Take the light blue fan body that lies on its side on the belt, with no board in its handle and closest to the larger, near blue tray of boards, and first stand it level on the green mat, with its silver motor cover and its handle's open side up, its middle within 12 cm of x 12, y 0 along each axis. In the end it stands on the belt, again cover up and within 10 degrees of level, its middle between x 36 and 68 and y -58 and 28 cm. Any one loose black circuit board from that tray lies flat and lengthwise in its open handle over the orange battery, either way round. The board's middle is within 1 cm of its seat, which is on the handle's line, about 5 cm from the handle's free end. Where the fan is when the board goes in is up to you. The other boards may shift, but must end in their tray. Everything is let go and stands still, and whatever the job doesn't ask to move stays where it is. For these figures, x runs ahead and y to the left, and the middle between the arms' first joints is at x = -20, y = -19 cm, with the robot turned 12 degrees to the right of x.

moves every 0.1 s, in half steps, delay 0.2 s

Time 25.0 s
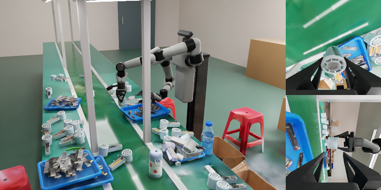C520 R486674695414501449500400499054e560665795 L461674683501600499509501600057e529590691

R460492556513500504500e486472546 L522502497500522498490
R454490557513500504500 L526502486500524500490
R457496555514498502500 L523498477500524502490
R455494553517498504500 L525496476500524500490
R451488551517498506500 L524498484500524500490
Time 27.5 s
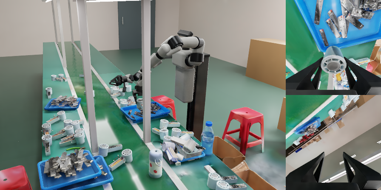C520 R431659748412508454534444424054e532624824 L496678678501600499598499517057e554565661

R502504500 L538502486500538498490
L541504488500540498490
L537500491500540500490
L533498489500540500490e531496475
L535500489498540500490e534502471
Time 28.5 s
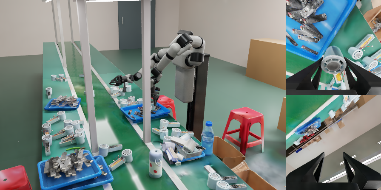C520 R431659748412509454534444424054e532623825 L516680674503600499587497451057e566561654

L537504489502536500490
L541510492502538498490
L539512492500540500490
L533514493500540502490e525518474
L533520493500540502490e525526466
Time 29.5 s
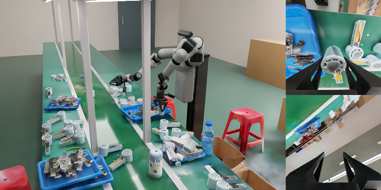C520 R431659748412509454534444424054e532623825 L533690671502600499541498409057e573567645

L506550499
L500532498
L498526500500502502490e504532483
L496526499e507534481
L502526498
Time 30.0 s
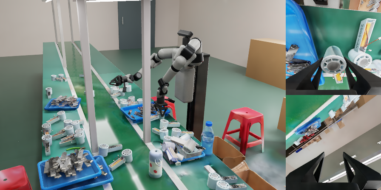C520 R431659748412509454534444424054e532623825 L533699672502600499540498408057e571576641

L506522497
L497516496
L493514497
L494514501e505520489
L494514501e507522489
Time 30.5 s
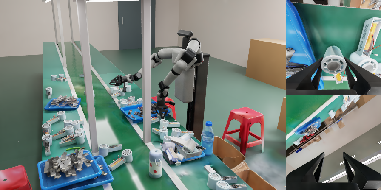C520 R431659748412509454534444424054e532623825 L533703671502600500540499408057e571581639

L499514496
L503514495
L501508496
L499504496
L497502496
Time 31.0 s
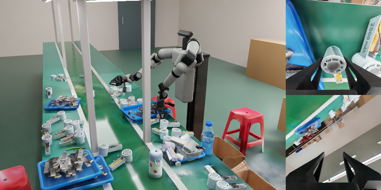C520 R431659748412509454534444424054e532623825 L533705672501600500540500408057e571584637

L498502498
L498502498
hold
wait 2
L500502498500500500517
L500502498500500500517
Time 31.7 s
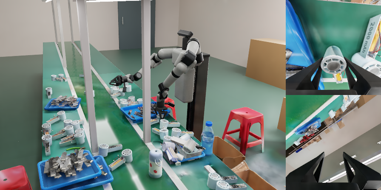C520 R431659748412509454534444424054e532623825 L533706672501600500540499408057e571585637

L500502498500500500516
hold
hold
hold
hold
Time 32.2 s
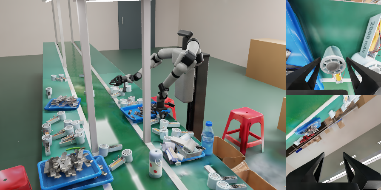C520 R431659748412509454534444424054e532623825 L532706671501600499540499408072e572584637

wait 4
L500462500
L500424500
L481406509500490502500
L464416513498482502500
L449452527500476500495
L442486534500472500495
L454504533500478500500
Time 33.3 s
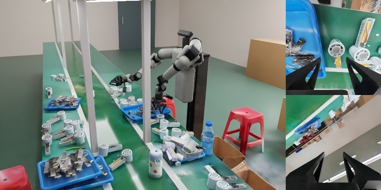C520 R431659748412509454534444424054e532623825 L529692673501600500545499410072e576576638

L461512538502478498495
L451512539500472498495
L453508537500478498500
L459510540501480496495
L451512539502474498495
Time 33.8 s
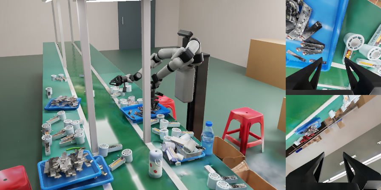C520 R431659748412509454534444424054e532623825 L514690682499600499565500424063e567581640

L455510537500476500500
L460510542502478498500
L453512541501474496500e460546516
L453510537502476498500e464542515
L462512542502478498492
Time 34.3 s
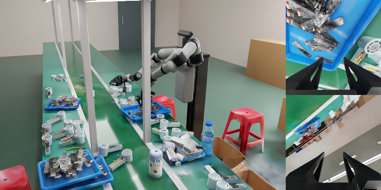C520 R431659748412509454534444424054e532623825 L501691690499600499580500440058e558588643

L458516542501474496492
L455508541502478498495
L456508543502478498495
L459512540502476498500
L457510540502478498500
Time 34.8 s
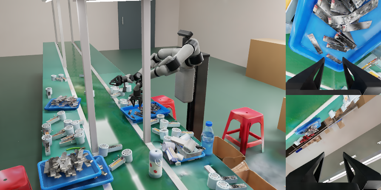C520 R431659748412509454534444424054e532623825 L488693698499600499591501458050e549597649

L482506529501488496500
L485506522502490498500
L482506519502488498500
L481504521502488498500
L487504522502492498500
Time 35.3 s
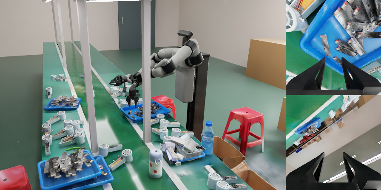C520 R431659748412509454534444424054e532623825 L479695703499600499596501472046e543602655

L490504518502494498500
L494504513500494498500
L494502513500494498500
L496502513
L493502511502496498500
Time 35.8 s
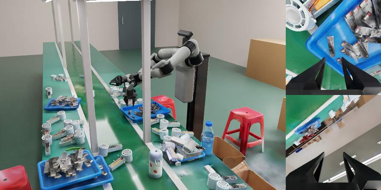C520 R431659748412509454534444424054e532623825 L475695706499600499598501479046e540605659

L495504509502494498500
L497502508
L501502508
L503500506
L503500504
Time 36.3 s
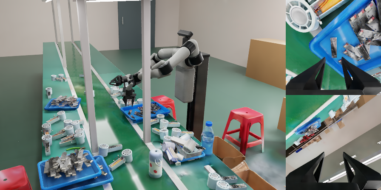C520 R431659748412509454534444424054e532623825 L473695708499600500598501482046e539606661

L505502503
L505502503
L503502504
hold
hold
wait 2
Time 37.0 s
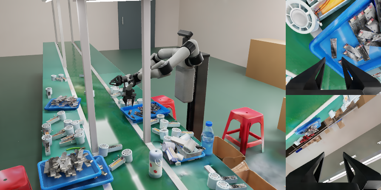C520 R431659748412509454534444424054e532623825 L473696708500600500598500482046e538606662

L502516500500498500495
L502532500500496500495
L502528500
L498524502
L494524501
L498528500498500502500
L500518502
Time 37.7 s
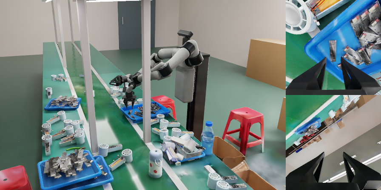C520 R431659748412509454534444424054e532623825 L474701708501600500599499485041e538609663

L498514502
L496512501
L498514498
L498514500500500502500
L498514500
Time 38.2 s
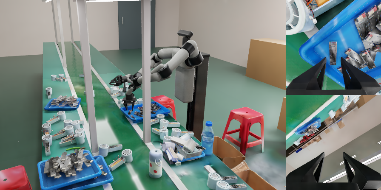C520 R431659748412509454534444424054e532623825 L474705708502600500599498486041e538612664

L498512500
L496510503
L496506503
L496504503
hold
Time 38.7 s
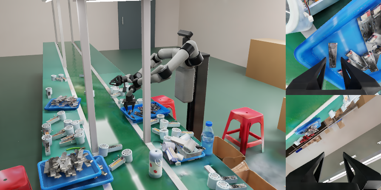C520 R431659748412509454534444424054e532623825 L474708708502600500599498487041e538614665

hold
hold
hold
hold
hold
hold
